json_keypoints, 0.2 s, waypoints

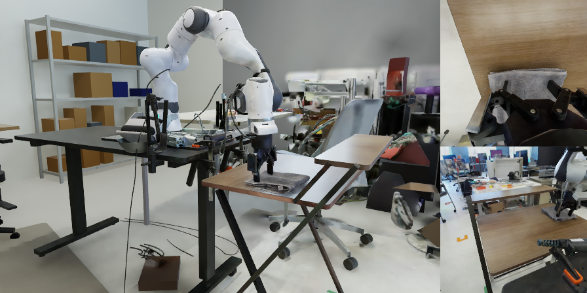R 622 -167 13, 4 8 -100, 4 100 9, 89. Camera 1121 -1170 320, -56 81 -17, 82 57 0
{"arm": {"points": [617.0, -177.4, 132.8, 619.8, -221.5, 8.7, 624.4, -113.2, 18.0]}}

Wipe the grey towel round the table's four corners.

{"arm": {"points": [643.7, -150.0, 119.1, 641.1, -196.6, -4.1, 646.8, -88.1, 2.9]}}
